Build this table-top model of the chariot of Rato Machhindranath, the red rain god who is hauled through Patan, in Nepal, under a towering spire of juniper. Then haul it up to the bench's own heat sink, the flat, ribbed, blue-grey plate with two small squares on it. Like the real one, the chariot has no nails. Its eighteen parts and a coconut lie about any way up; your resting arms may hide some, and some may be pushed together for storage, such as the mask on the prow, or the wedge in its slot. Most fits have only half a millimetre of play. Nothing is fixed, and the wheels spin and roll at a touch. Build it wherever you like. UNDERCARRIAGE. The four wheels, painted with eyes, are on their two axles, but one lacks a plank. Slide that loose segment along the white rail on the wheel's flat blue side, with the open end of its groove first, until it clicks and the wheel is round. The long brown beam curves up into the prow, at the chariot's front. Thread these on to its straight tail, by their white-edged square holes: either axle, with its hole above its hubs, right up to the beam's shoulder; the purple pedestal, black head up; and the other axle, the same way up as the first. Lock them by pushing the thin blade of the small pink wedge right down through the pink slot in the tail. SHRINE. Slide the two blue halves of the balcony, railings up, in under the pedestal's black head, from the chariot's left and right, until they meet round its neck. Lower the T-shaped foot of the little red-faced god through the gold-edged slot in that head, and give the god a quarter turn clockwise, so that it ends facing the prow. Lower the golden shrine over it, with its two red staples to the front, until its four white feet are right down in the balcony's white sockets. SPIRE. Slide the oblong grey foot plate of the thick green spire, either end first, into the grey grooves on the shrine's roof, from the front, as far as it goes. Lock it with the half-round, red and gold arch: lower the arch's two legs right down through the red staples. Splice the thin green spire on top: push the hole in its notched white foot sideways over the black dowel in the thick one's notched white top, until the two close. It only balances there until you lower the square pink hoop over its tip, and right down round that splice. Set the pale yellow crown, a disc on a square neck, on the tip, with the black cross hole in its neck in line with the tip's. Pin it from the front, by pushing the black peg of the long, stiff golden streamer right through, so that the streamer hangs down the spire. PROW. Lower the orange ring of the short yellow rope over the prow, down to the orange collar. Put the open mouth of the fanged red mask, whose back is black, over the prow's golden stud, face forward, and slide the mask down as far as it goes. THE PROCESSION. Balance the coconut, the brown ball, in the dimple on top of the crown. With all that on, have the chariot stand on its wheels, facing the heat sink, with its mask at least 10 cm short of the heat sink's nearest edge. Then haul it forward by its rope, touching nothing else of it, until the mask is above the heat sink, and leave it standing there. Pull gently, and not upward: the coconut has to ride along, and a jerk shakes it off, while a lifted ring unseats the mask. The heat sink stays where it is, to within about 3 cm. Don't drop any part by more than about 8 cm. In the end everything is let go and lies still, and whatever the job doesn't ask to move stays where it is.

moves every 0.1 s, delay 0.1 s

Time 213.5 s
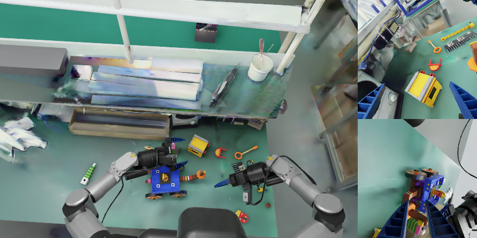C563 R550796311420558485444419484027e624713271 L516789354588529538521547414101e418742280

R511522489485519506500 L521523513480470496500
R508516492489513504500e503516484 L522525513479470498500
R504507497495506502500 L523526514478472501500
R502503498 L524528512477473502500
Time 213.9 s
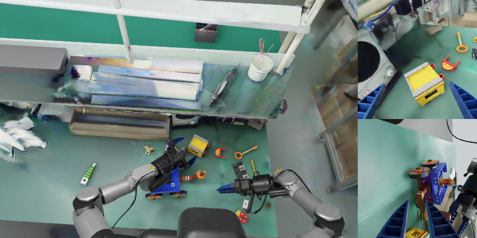C563 R554803307414550494450415513027e626720264 L522800361565540565563520425101e426744283

L521529514477476505500
L521531514477478506500
R501501499 L515522513483484505500
R501501499 L512515508489490503500
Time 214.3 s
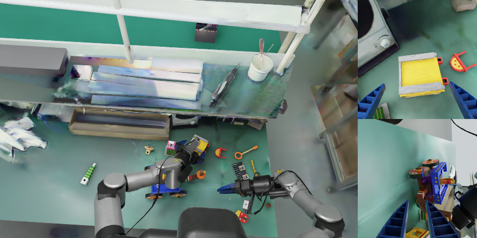C563 R554803307413550495450415514027e626721263 L529813366539565565585502447101e446742295

L504508505495495502500
L503502502
hold
hold
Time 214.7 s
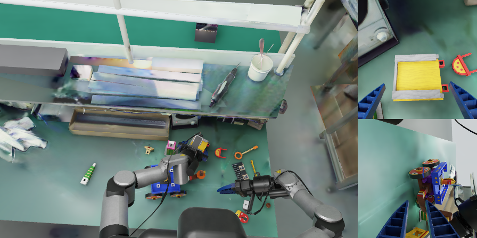C563 R554804307413550495450415514027e626721263 L531816368534571562588500453101e454741297

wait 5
L503504504
L505508508
L507512511
L508515513
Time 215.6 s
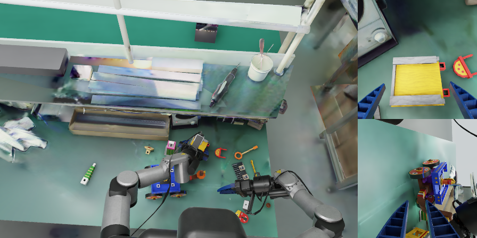C563 R554804307413550495450415514027e626721263 L533818370534571562588500452101e458741296

L506513510
L504509508
L502504505
hold
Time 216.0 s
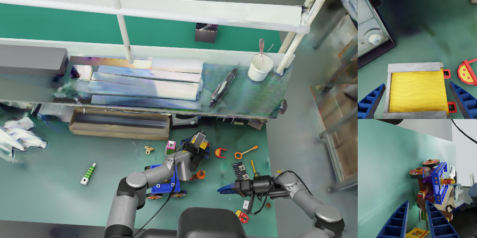C563 R554804307413550495450415514027e626721263 L535822374534571562588500453101e465742295

hold
hold
L499500500501501500471
L499500500501501500471
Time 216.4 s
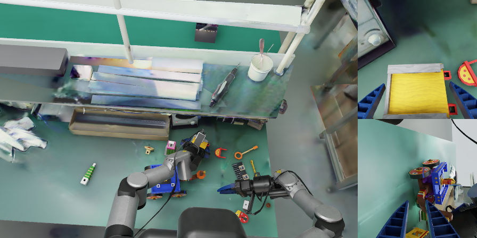C563 R554804307413550495450415514027e626721263 L535822375534570562588500452097e466742295

L499501500500500500481
L499501500500500500488
L499501500500500500488
L499501499500500500488
hold
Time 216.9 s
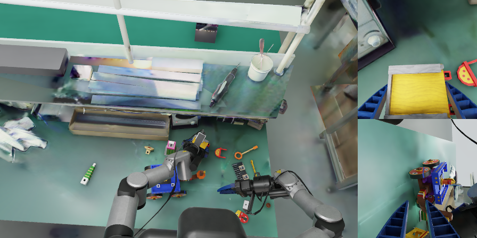C563 R554804307413550495450415514027e626721263 L535822375534570563588500452086e465742295

hold
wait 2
L499494500
L499487500
L500470500
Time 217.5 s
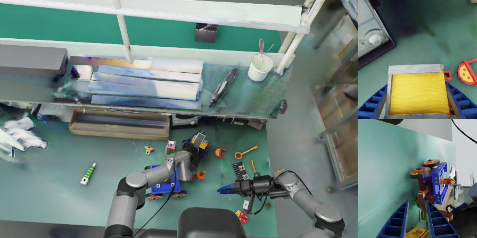C563 R554804307413550495450415514027e626721263 L534822374534571562588500452086e463741296

L501454499501499499490
L496443495501497499490
L491439489501496499490
L486436483501495499490
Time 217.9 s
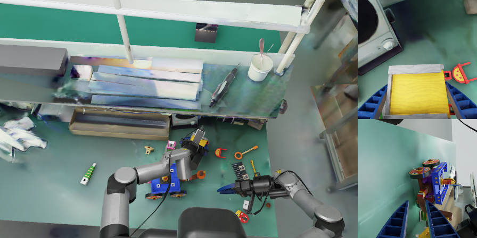C563 R554804307413550495450415514027e626721263 L531805371530571563590500456086e454735299

L482436478501493499490
L479439475502492499490
L477441472502492499490
L472448468501490499490e482490500
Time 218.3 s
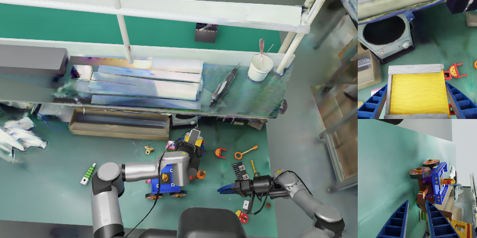C563 R554804307413550495450415514027e626721263 L522783361522571566595501468086e443728301

L469452466502489499490e486492499
L465469460501487499490
L462480457501486499490
L461500456501487499490
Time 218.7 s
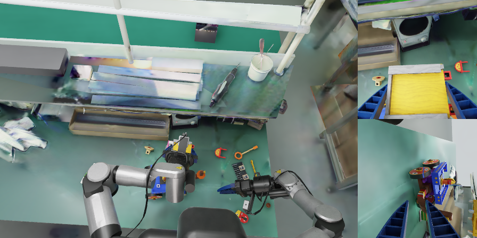C563 R554804307413550495450415514027e626721263 L507768345509571570599500487086e437724301

L462513458501487500490e494470507
L467529463500489501490e501462512
L470531474502492502490e508471511
L482534484501496502490
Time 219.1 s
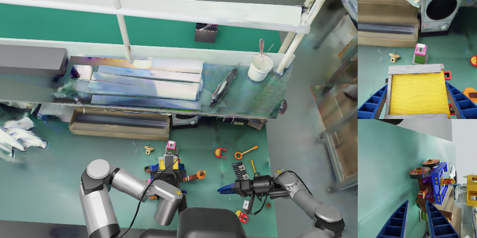C563 R554804307413550495450415514027e626721263 L493776329497571570600498506086e436719302

L494531493
L500528497
L501526498e508504501
L502518500e509498503
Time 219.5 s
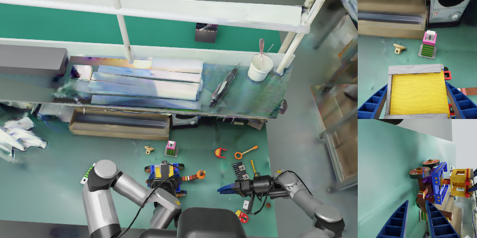C563 R554804307413550495450415514027e626721263 L489788325494571570600500509086e437721302

L502510502
L503503502
L503500501
L503498501
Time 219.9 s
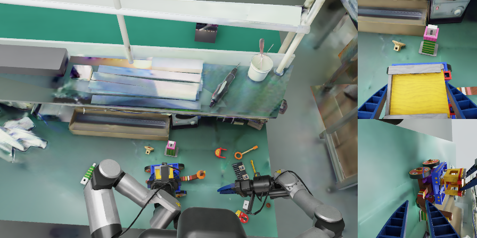C563 R554804307413550495450415514027e626721263 L489793325493571571600501509086e439721303

L503498502
L503498502
L502498501
L502499501
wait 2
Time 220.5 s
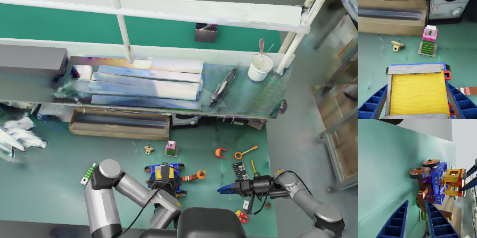C563 R554804307413550495450415514027e626721263 L489793326494570571600500508086e439721303

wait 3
L501501501
L500504501
L500507501501500501490
L499508499
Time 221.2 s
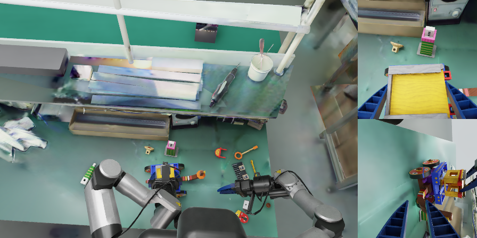C563 R554804307413550495450415514027e626721263 L490793326494570571600500508086e439721303

L499507498
L498504499
L498502499e501497501
Le501496501
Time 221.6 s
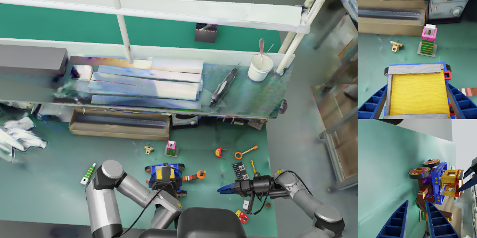C563 R554804307413550495450415514027e626721263 L490795326494569572600501508086e440723303

hold
hold
hold
L500503500
L500505500
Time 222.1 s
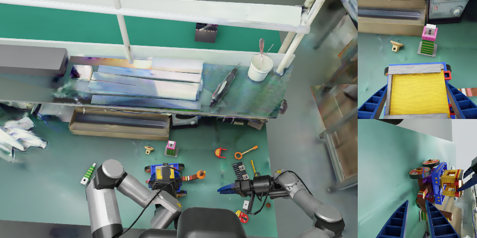C563 R554804307413550495450415514027e626721263 L490795326494570572600501508086e441722303

L500506500
L500507500
L500505500
hold
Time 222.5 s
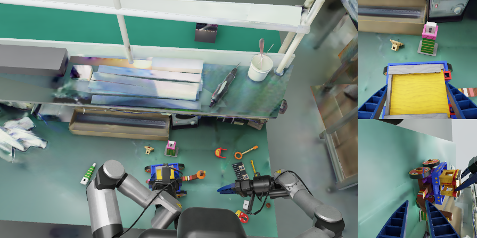C563 R554804307413550495450415514027e626721263 L490797326494570572600501508086e441723303

hold
hold
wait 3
L500500500499500500514
L500500500499500500514
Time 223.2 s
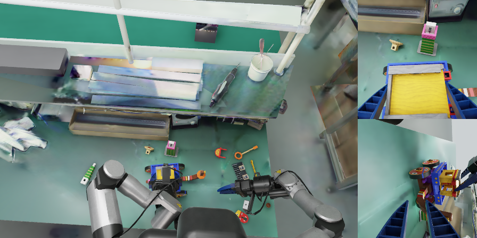C563 R554804307413550495450415514027e626721263 L490798326494570571600501508087e441723303

L499499501500500500511
L500498501
hold
hold
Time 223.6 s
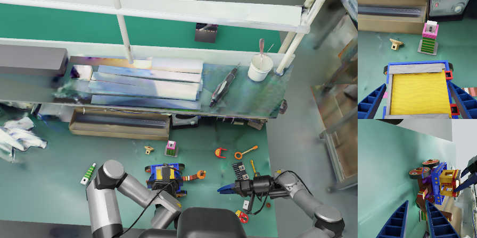C563 R554804307413550495450415514027e626721263 L490798326494570571600501508098e441723303

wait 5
L501497496
L501493492
L503484492499501499500
L504477494498502499500
L505473515496505500500
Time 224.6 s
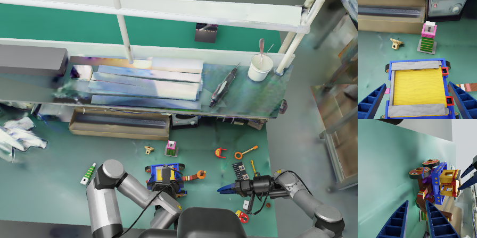C563 R554804307413550495450415514027e626721263 L490793323495571571600500507098e440721303

L507474534493507500500
L508483554493507500500
L509496562492508500500
L506516561492507500500
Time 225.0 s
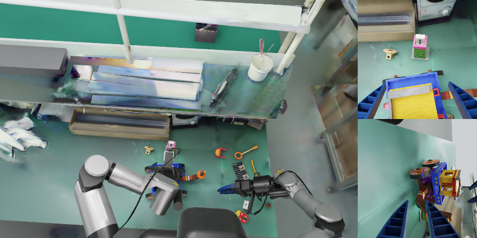C563 R554804307413550495450415514027e626721263 L493787338502578562600502494098e434708303

L506529557492506500500
L504542546492505500500
L504546539493504500500
L501539525495503501500
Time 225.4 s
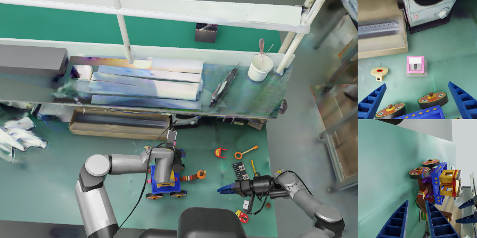C563 R554804307413550495450415514027e626721263 L496798360509585553599500484098e435709304

L501527516497501500500e511520500
L500514506e504513499
L500506500
L501502498
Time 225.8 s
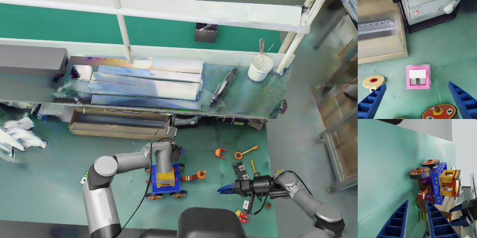C563 R554804307413550495450415514027e626721263 L496807366509586550598500482098e439715304

L501502499
L501501499
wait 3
L501507502499500501470
L502513505499500501470
L502518508500500500481
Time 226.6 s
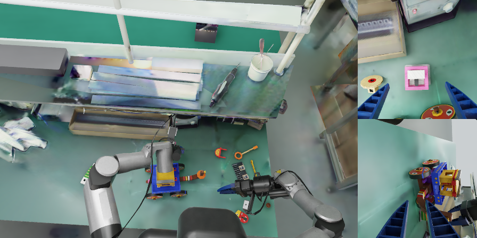C563 R554804307413550495450415514027e626721263 L497809366509587549598500482080e440716304

L500521509
L499517508
L500512506
L500506503
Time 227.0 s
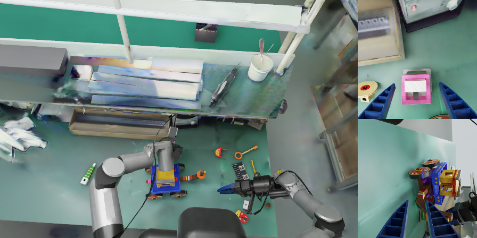C563 R554804307413550495450415514027e626721263 L497816369510587549598500482070e444720304

L499503500
hold
hold
hold
L499501500500500501460
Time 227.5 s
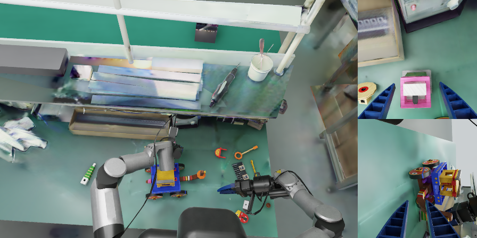C563 R554804307413550495450415514027e626721263 L497817370509587549598500482070e445721304

L499500501500500501460
L500500501500500500472
L500499501500500500488
L500499500500500500488
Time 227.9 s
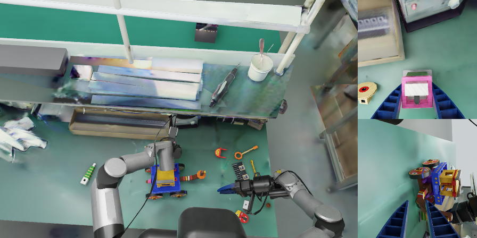C563 R554804307413550495450415514027e626721263 L497817370509587549598500482042e445721304

L500500500500500500488
L500500501
L499500501
L500500500
hold
L500497500
L500494500
L500490501
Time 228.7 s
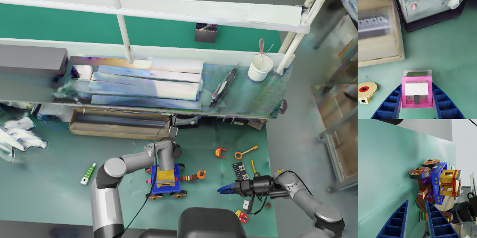C563 R554804307413550495450415514027e626721263 L497816370509587549598500482042e445721304

L500488501
L500486501
L500486501
L501486501
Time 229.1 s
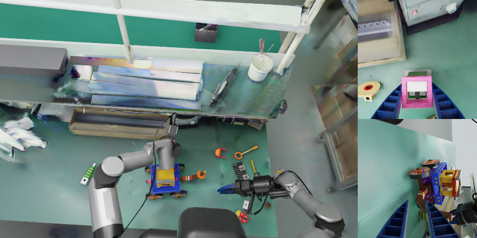C563 R554804307413550495450415514027e626721263 L497812370509587548598500482042e444718305

L500486501
L500489501
L500491501
L500495500
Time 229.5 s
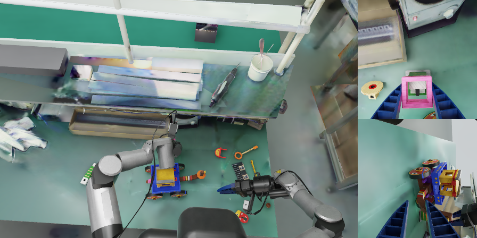C563 R554804307413550495450415514027e626721263 L497807370509587549598500482042e442715305

L500498500
hold
hold
L500492499
L501485498500501500490
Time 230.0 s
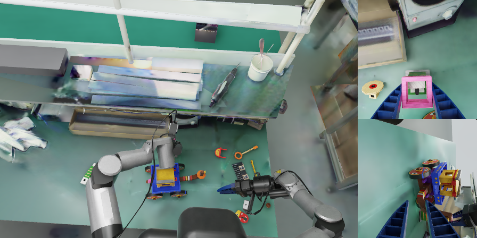C563 R554804307413550495450415514027e626721263 L497806370509587548598500481042e442714305

L505468492500504500490
L508456484500506500490
L514448474501510499490
L517448466501514499490
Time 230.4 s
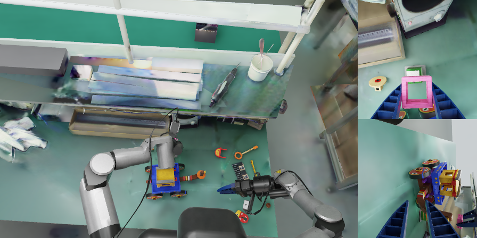C563 R554804307413550495450415514027e626721263 L499793364512587547597500475042e437707305

L520455457501517500490e482479494
L522461452501518500490e485485494
L525477445500520499490
L525488444500521499490
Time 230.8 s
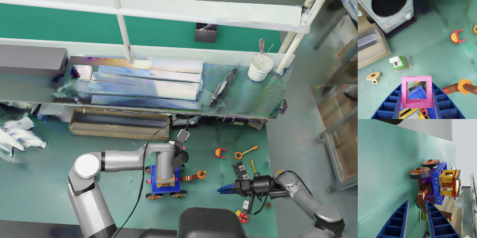C563 R554804307413550495450415514027e626721263 L508777346523587544588500453042e431698302

L524508444500521500490
L524520446501520499490
L521538447499518500490
L519546451499516500490e511540503
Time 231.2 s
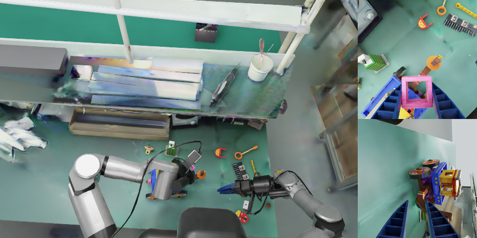C563 R554804307413550495450415514027e626721263 L519780325536586536571500429042e432701303

L516552456499514500490e512547500
L515556458499514500490
L513559462499512501490
L511560464499511501490
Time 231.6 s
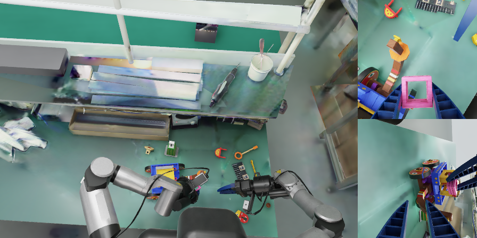C563 R554804307413550495450415514027e626721263 L526800309543586529555501416042e437718303

L510560468499510500490
L509561471499509500490
L506556477499507501490
L504550482499505501490e506537479
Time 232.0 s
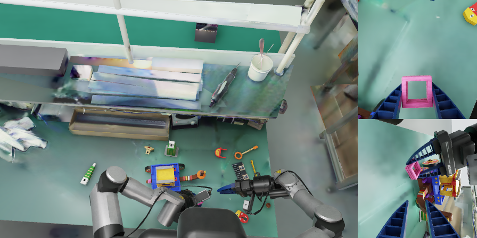C563 R554804307413550495450415514027e626721263 L531824297546586522543500410042e442734298

L502537490499503501490e501530480
L501526494
L502514499
L501508499
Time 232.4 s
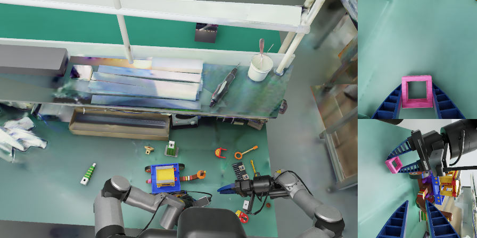C563 R554804307413550495450415514027e626721263 L532837294546587520539500408042e444744292

L500503498
L500501498e497504496
Le497504496
hold
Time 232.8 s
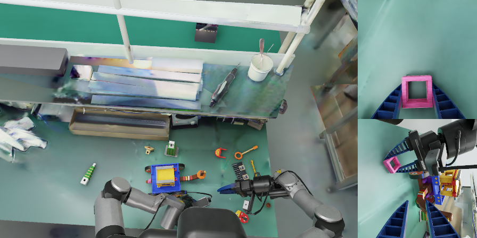C563 R554804307413550495450415514027e626721263 L532839293546586519539500408042e444746291

L500501500500500500514
L500500500500500500514
L500500500500500500511
hold
